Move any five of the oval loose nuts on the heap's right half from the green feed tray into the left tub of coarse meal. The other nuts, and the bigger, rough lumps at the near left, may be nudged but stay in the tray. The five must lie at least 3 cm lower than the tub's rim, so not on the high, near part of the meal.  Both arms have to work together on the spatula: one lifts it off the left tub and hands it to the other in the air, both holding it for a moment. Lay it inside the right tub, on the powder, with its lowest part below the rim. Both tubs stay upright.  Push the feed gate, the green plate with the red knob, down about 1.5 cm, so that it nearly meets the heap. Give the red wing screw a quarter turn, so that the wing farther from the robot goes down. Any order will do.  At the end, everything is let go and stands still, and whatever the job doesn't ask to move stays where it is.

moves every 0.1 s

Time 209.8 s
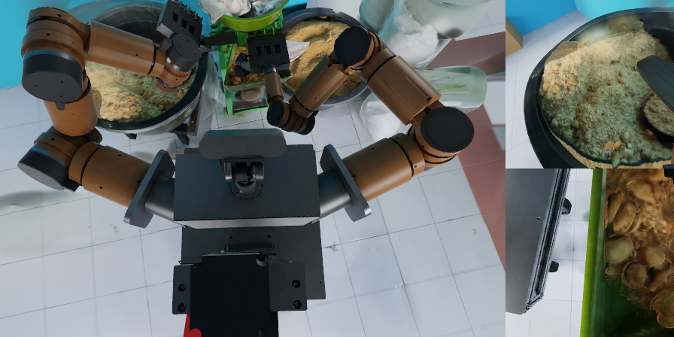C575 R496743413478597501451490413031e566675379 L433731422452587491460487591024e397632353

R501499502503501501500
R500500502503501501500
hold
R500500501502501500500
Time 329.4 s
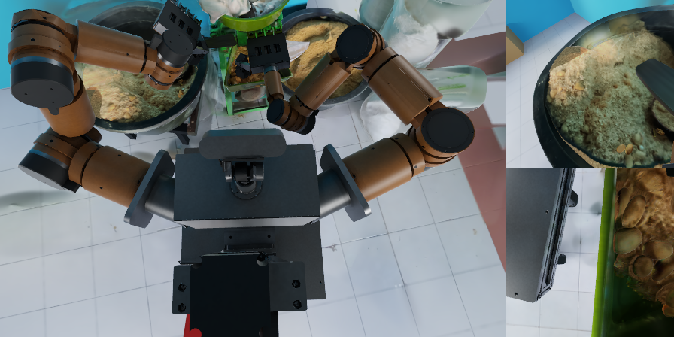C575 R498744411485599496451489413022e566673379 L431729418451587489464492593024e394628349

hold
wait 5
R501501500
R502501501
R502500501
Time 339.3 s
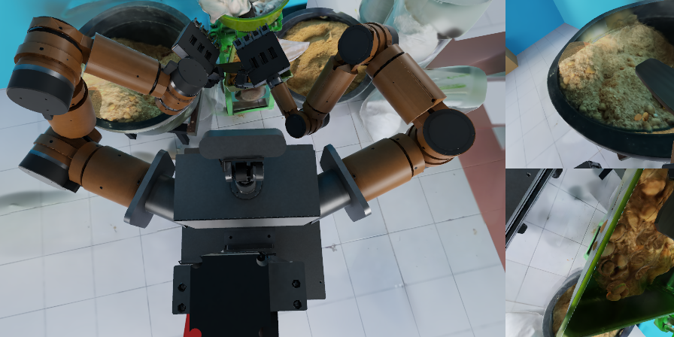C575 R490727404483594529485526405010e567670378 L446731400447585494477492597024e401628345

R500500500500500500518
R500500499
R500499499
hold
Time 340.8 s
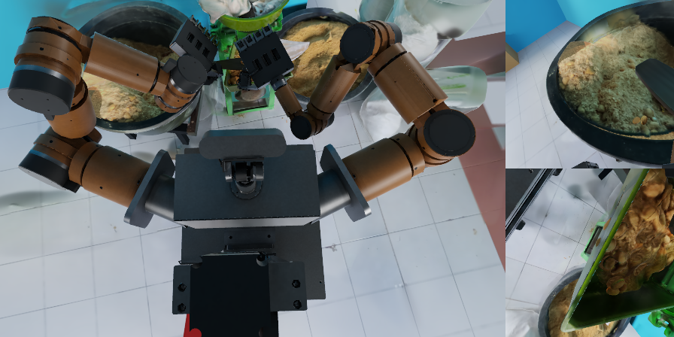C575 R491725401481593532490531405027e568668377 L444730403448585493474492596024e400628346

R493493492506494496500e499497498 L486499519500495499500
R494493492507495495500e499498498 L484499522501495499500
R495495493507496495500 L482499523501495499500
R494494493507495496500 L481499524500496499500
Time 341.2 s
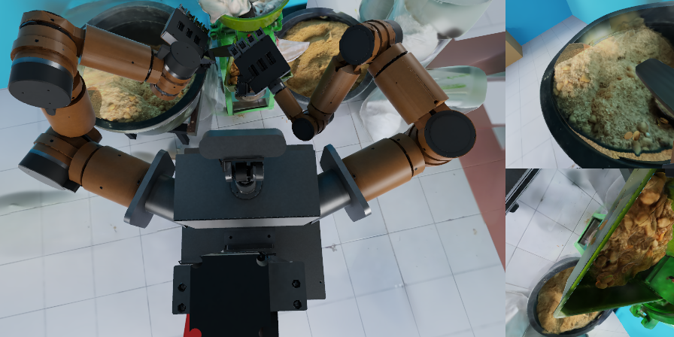C575 R489722398485590540498540408027e567667376 L437730411450586491467491594024e397629349

R494493493507495495500 L480499526
R494493493507495495500 L478499527500498500500
R493492493507495495500e501497499 L478498530500500500500e473504521
R493492494507496495500e501498500 L478498534500503500500e466505523
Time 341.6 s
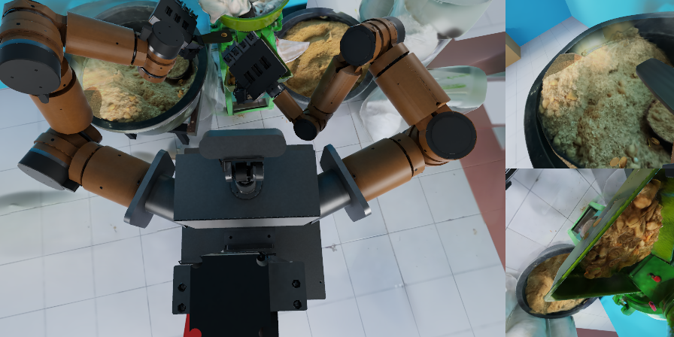C575 R486718394489586550510551415027e567663373 L427729426450586491467491594024e384630357

R492492495507496496500 L480499540499506500500
R491491495507495495500 L482498546499509500500
R490489497507496494500 L486499549500512499500
R489486498507497495500 L490500551500515499500
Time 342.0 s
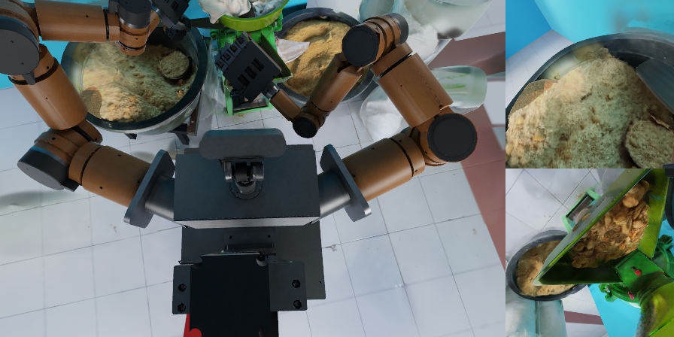C575 R481714393492580559520559422027e567659370 L420728446448586500485491598024e366635365

R487485498506497495500e504493500 L493502546499515499500
R486485499505497495500e505494501 L494503541499515499500
R486486501504498496500 L495504535500516499500e477517511
R487484502504500495500 L495505530500515499500e489512508
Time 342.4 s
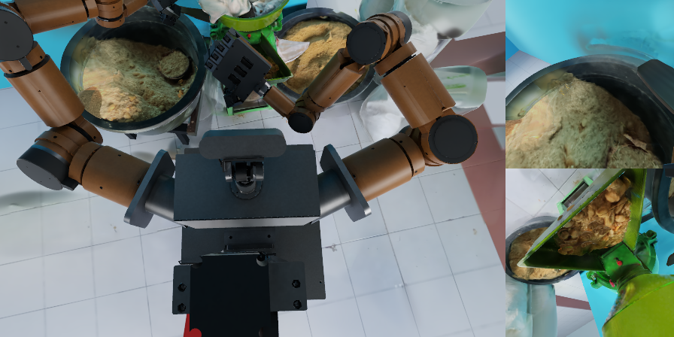C575 R475708393496576565527563428027e568655369 L418729464451586513511491599024e354642371

R487484501503500495507 L496507524500515500500
R486484501503500495507e503493497 L496508520500516500500
R487485503502501495500e503495499 L497509516499516500500
R487486504500501496500 L497510512500515501500
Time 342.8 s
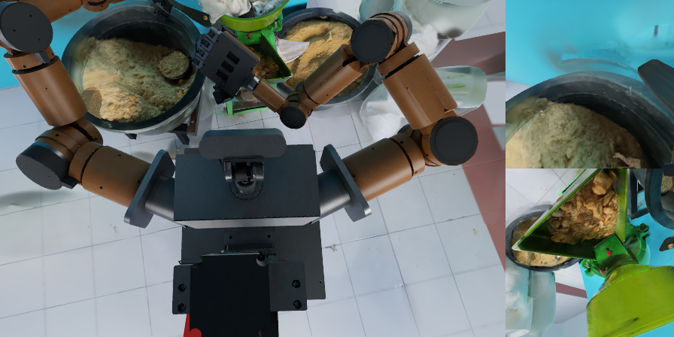C575 R470701393503573568532564430034e569651366 L417732471456586525536491593024e354647374

R487484504500502495509 L496511506500516501500
R487484504500502495509 L496512502500516500500
R487484505500502495500 L496511496500516500500
R487486505500502494500 L494511491499515500500
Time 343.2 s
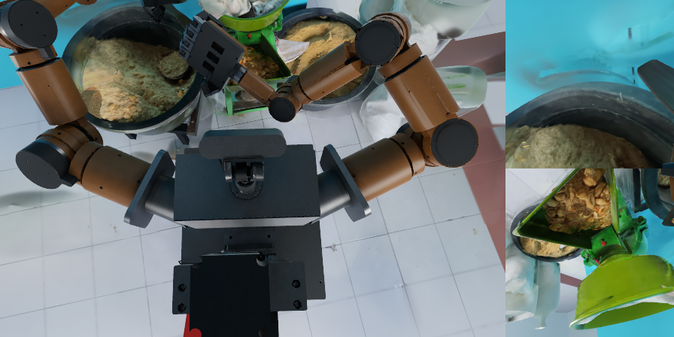C575 R464695396512572568535561429043e569647363 L415736471463586535558492581024e350655379

R486485504499501495514e499498497 L493510489500513500500
R487485504498501496514e499499498 L494509486500513500500
R488487503497501497500 L494508484500512500500
R489487501497501496500 L493509483500511500500
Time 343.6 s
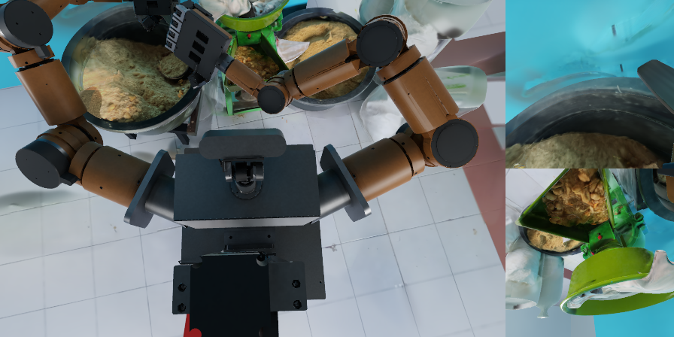C575 R458689398519573565538556426057e568646361 L413740464471586542573492567024e345660380

R492491500498500497500 L494508483499510499500
R495494499 L495507484499509499500
R498497500 L497505489500506500500
L498503494500503500500
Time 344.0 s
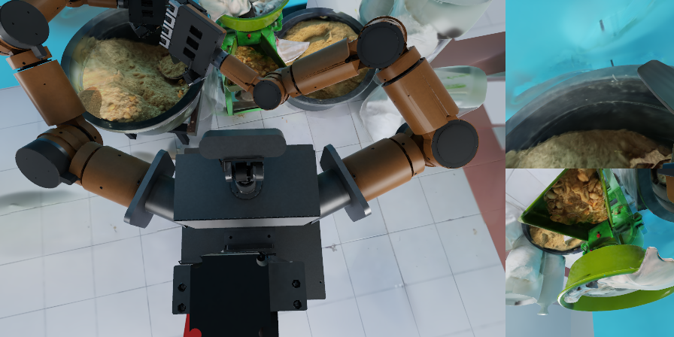C575 R457687397520574565539555426057e568645359 L411743458477586545581491559024e342663381

L499501497
hold
hold
hold
L500508496503503501500
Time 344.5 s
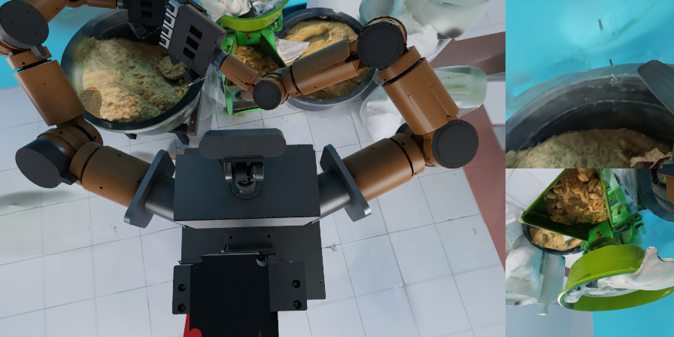C575 R457687397520574565539555426057e568645359 L411744458477586546582491557024e341663381

L501515493505505502500
L501522490506506502500
L501527488508508503500
L503522487508509504500
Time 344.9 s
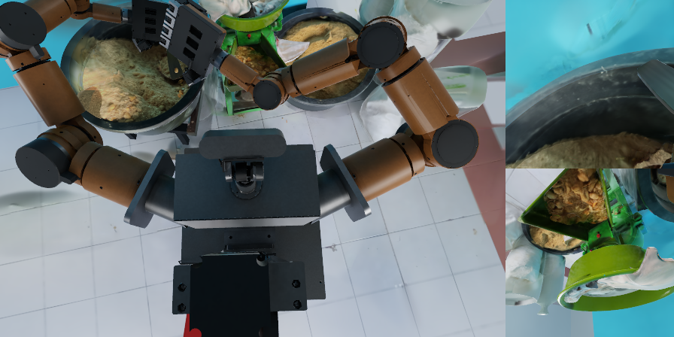C575 R457687397520574565539555426057e568645359 L412753453479578559588489546024e339666381

L506516487509509504500e489508500
L513501489510510505500e492500498
L520486490511512506500
L522481491513512507500
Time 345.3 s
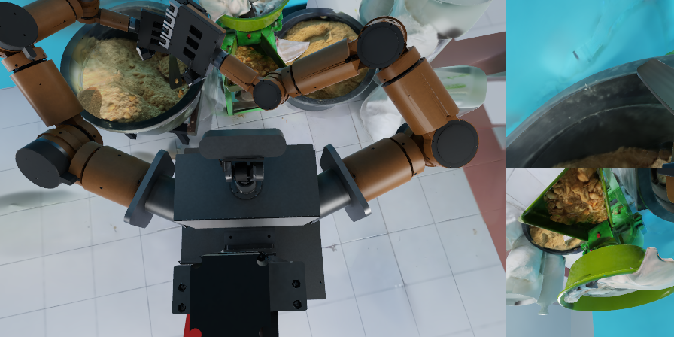C575 R457687397520574565539555426057e568645359 L418753449483565574595492529024e339664380

L523481490513512507500
L523481490512513507500e503490497
L522481491512512507500e500493498
L524479492513513506500
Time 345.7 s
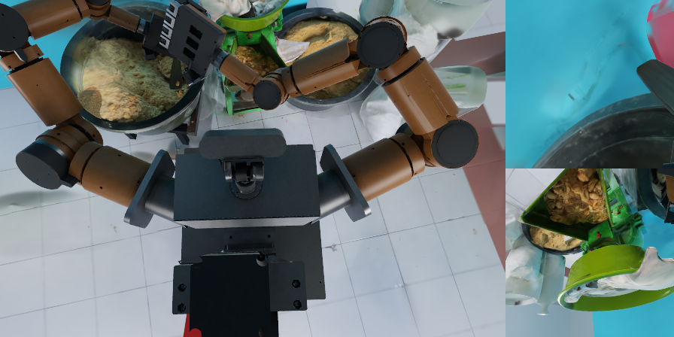C575 R457687397520574565539555426057e568645359 L428744445492548587600499509024e342658379

L523481490513513507500
L519485492511510506500
L515487494508508505500e502496499
L507493497504504503500e496503501
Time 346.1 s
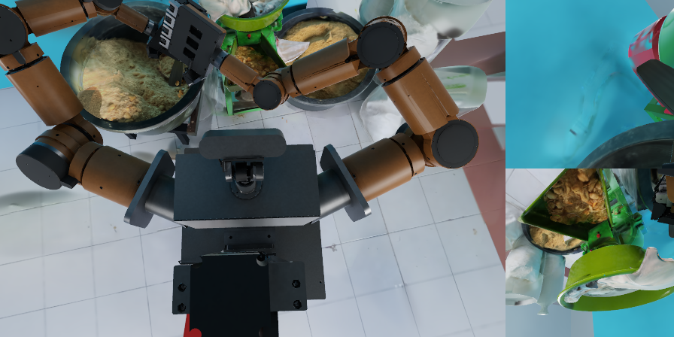C575 R457687397520574565539555426057e568645359 L436738442501535593600508495024e346653378

L503498499
L500500500
hold
hold
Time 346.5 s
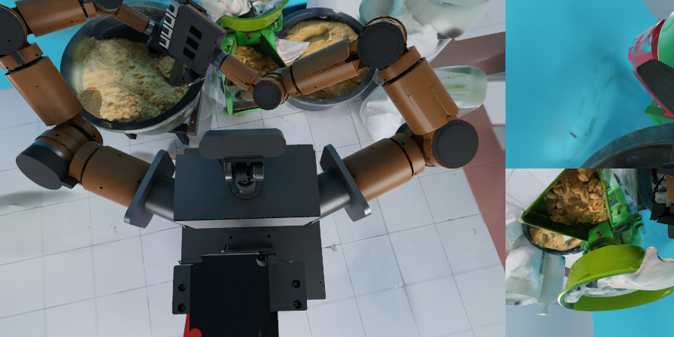C575 R457687397520574565539555426057e568645359 L436738442502535594600508495024e346653378

hold
hold
L496499499496496499500
L492497498492493499500
L486492496487489499500
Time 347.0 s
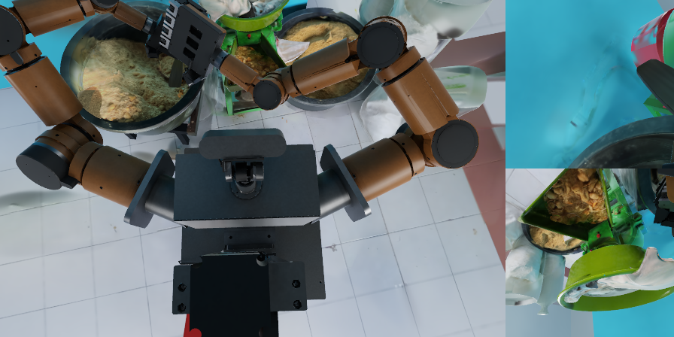C575 R457687397520574565539555426057e568645359 L433737441494544590600507503024e345652377

L482487495482485498500
L482483494481484497500e492495493
L482481492480483497500e492495493
L485483490481484498500
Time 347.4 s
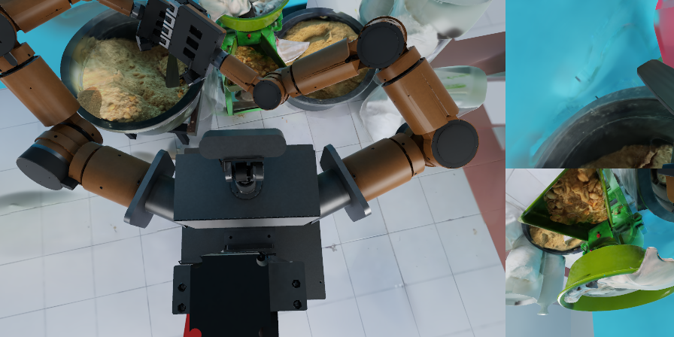C575 R457687397520574565539555426057e568645359 L425730437476570567596507527024e343649373

L487487487482484500500
L490498482483482503500
L493508478484481506500
L496509477485481507500
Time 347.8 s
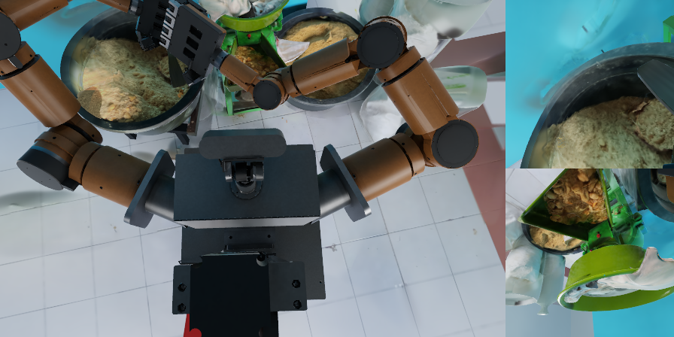C575 R457687397520574565539555426057e568645359 L421730428457583535584522550024e348641368

L497508478486480506500
L500504480487479505500
L503500482488478504500
L505498484489478501500
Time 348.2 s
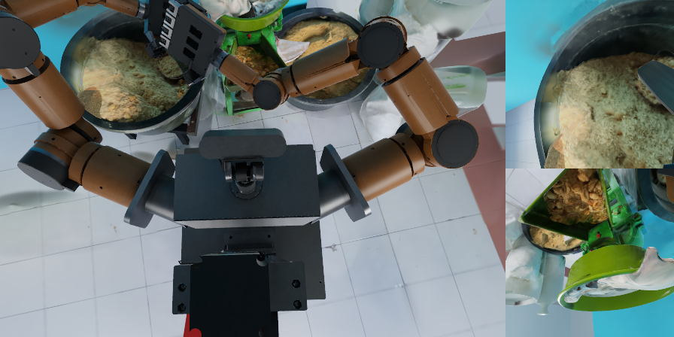C575 R457687397520574565539555426057e568645359 L422732419446584503564538567024e359633362

L507496485490478499500
L509493483488479496500
L511490482487479494500
L513487482486480492500
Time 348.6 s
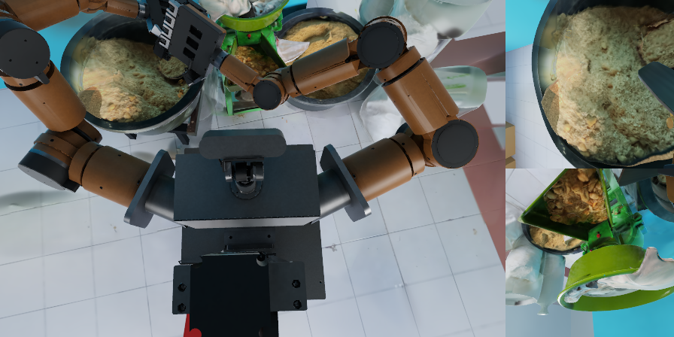C575 R457687397520574565539555426057e568645359 L428728411460585465540550577024e365628355

L514484482486482489500e493495491
L514482485485483488500e490497493
L514480487485484488500
L510485491489488491500
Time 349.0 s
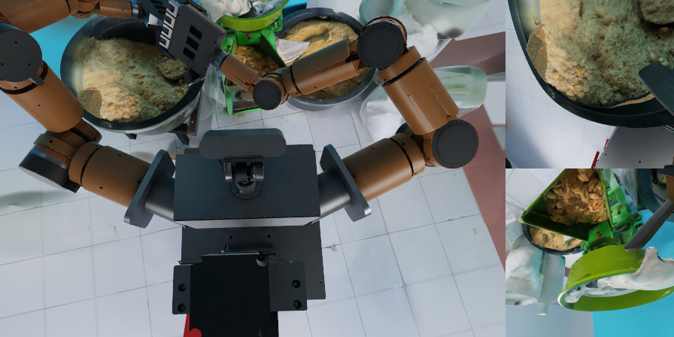C575 R457687397520574565539555426057e568645359 L434720404487579440530561574025e362626351

L506489495493493494500
L503494498497497497500
hold
hold
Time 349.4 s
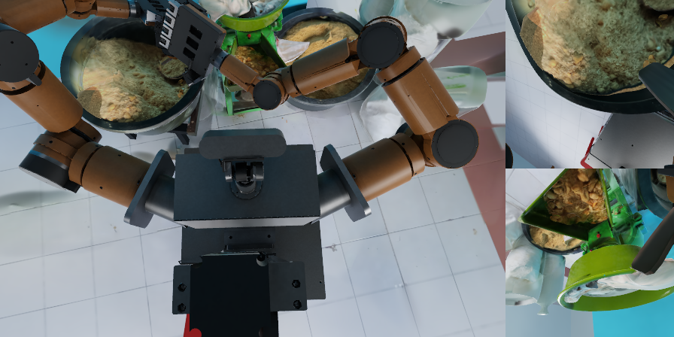C575 R457687397520574565539555426057e568645360 L435718403493577436529563572025e361626350

hold
R502504504498500499500
R504508509
R505511515497499499500
R506515517496498498500
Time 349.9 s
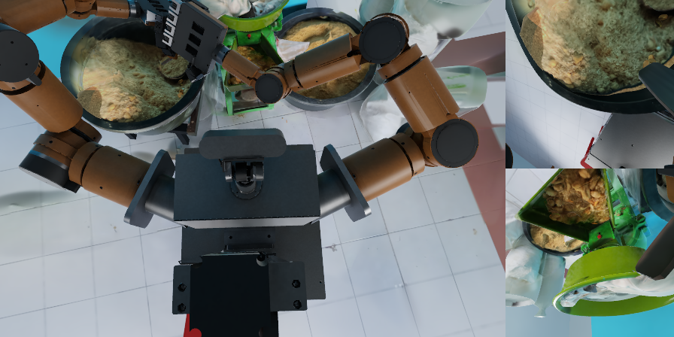C575 R458691402520576562541551424057e570646363 L435718403493577436529563572025e361626350

R506512515497499499493
R505509512498499499493
R502504508499499499482e504498501
R500500505499500500483e500496496
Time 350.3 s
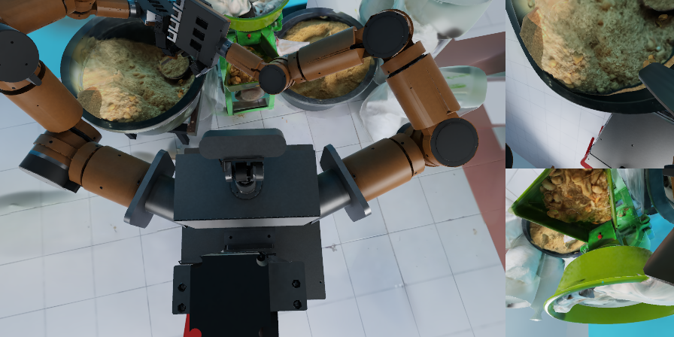C575 R459694406520577560543548424031e573646366 L435718403493577436529563572025e361626350

R499497504500500500483
R498498503500500500482
R499498503500500500489
R499499502500500500488
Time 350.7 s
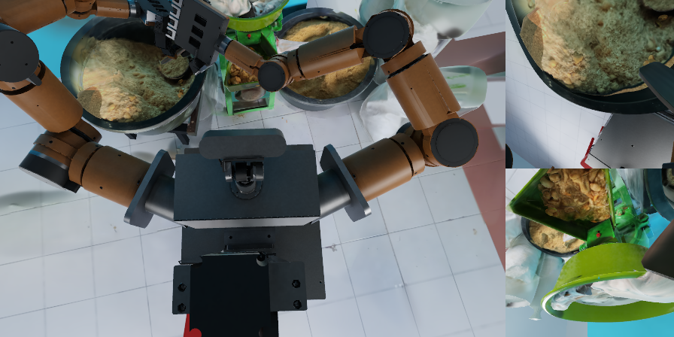C575 R458693407520577560543548424002e573646366 L435718404493577436529562572024e361626350

hold
hold
hold
hold
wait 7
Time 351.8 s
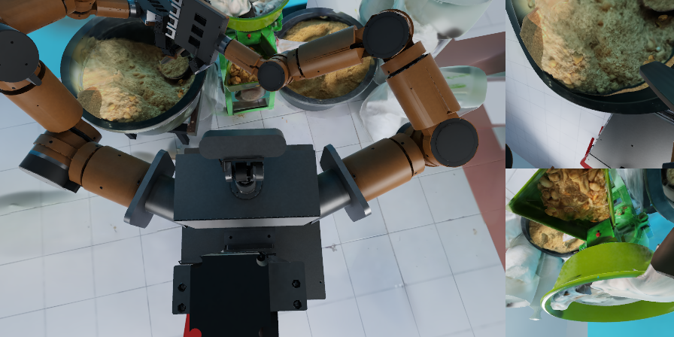C575 R458693407520578560543548424000e573646366 L435718404493577436529562572024e361626350

L500500500500500500522
L500499499500500500522
L500499499500500500521
L499499499500500500514
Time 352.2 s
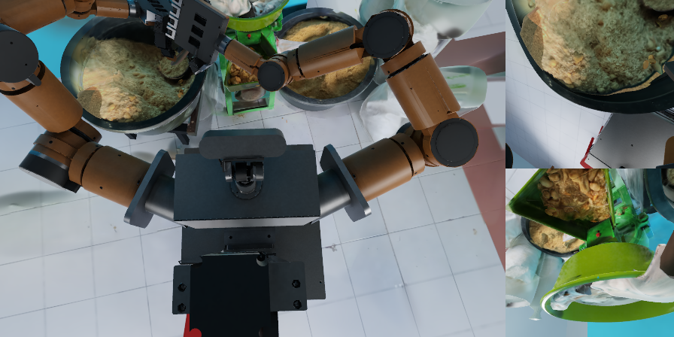C575 R458693407520577560543548424000e573646366 L435718403493577436529562572058e361626350

L499494503
L499490507
R506505500503499502500 L492482513
R512509501505497503500 L486474518
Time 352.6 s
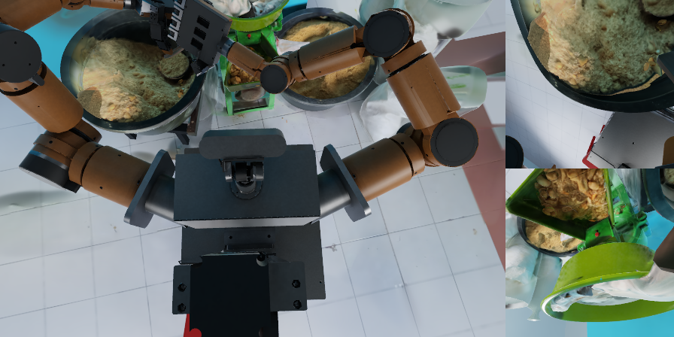C575 R460694407517576563543551426000e574647368 L433711407494576436530563572061e361625349

R518516494504493506500 L477477514
R522519486504490509500 L468482510
R525521478501488510500 L476488506
R525520470497485512500 L485493503
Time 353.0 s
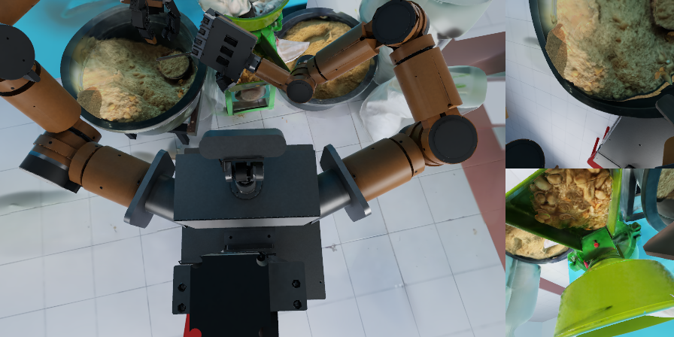C575 R469701398494575566547560435000e583653379 L422704410493577436530563572060e357625348

R529519465493484514500 L493496501
R533518463491483514500 L499499501
R539521466488484513500e529521521
R544524469485485513500e529524519
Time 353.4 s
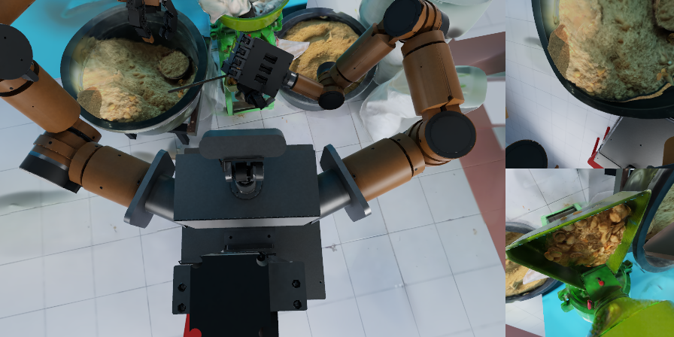C575 R485709382461580546550560438000e596663390 L421704410494577436529563572060e357625347

R550529475484486511500
R553533479482486510500
R555535484482489507500
R555536486483491504500e527528508
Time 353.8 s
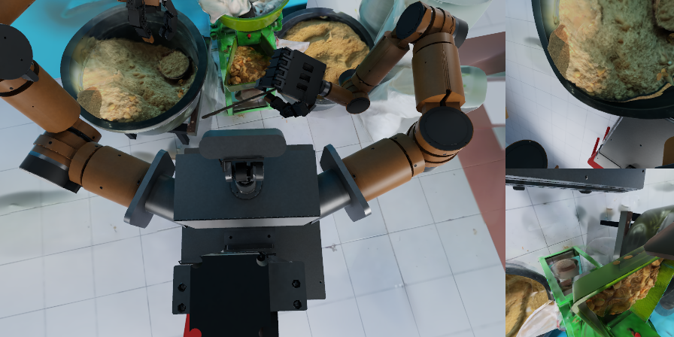C575 R506721373444581516555551434000e610676398 L421704410494577436529563572060e357625347

R555537488483493503500e524526505
R555539491483495500500
R554541495482499497500
R553542498481503495500
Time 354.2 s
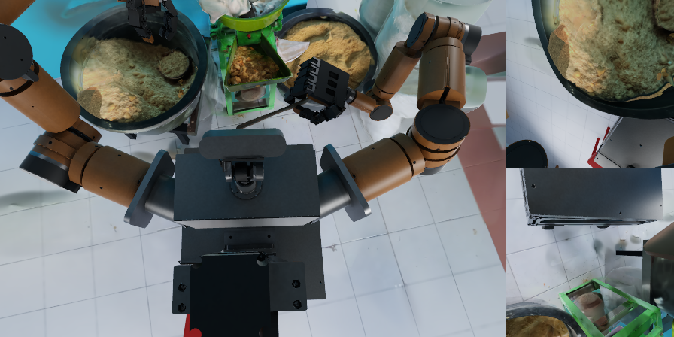C575 R530737369443581489560532427000e622687399 L421704410494577436529563572060e357625347

R551544501480506493500
R549546505480509491500
R547547508481512490500
R547548510481514489500
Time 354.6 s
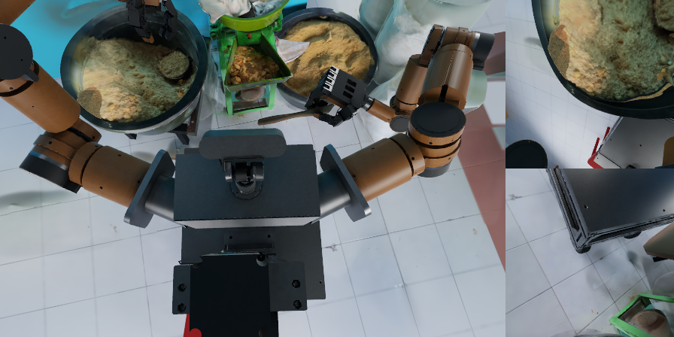C575 R554760372452582468549495413000e636698397 L421704410494577436529563572060e357625347

R546548512482517489500
R545548515484519489500
R542547518484521489500
R540547523485523488500
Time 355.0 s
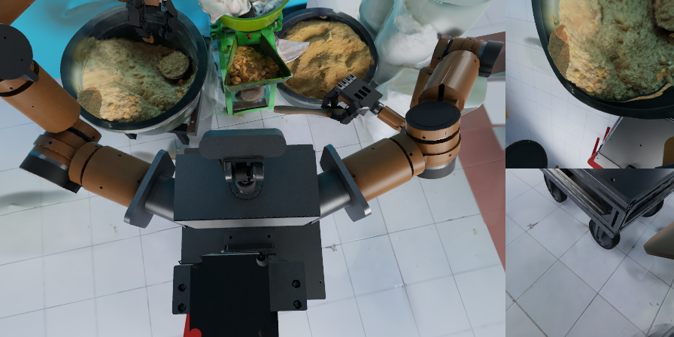C575 R571779380456581462522469407000e646704394 L421704410494577436529563572060e357625347

R537546527486524489500
R535545531488525490500
R532544535492524492500
R530542538494524493500
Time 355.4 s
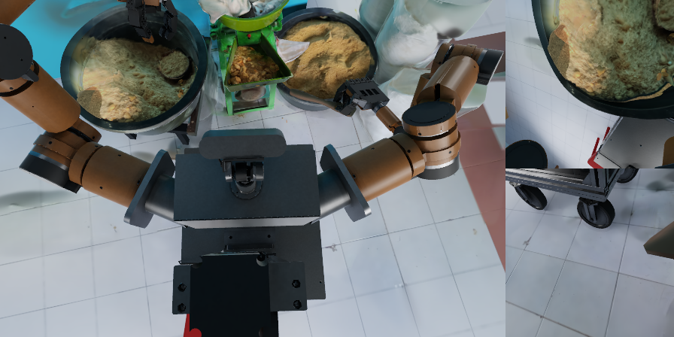C575 R589802397454582467475452416000e649710392 L421704410494577436529563572060e357625347

R526541541498522493500
R521539545503519494500
R516538548505517494500
R512537551506515493500
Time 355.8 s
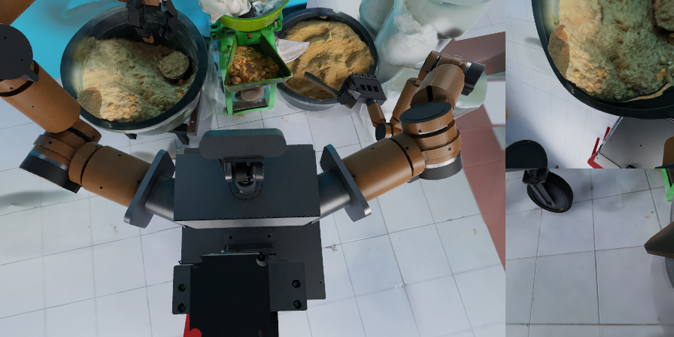C575 R597817416455588482449459424000e644720392 L421704410494577436529563572060e357625347

R508536553502512491500
R506534553498510488500
R503527556499509491500e471506506
R501523556498509495500
